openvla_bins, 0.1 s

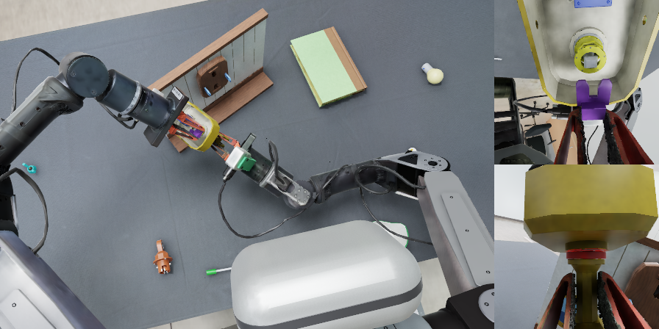R -75 -60 854, -82 -57 -4, 57 -81 -13, 14. L -98 -61 761, 66 33 67, 58 -79 -19, 15. Camera 1029, 0 -27 -96

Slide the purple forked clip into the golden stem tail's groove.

128 128 128 128 128 128 0 129 128 129 128 128 128 0
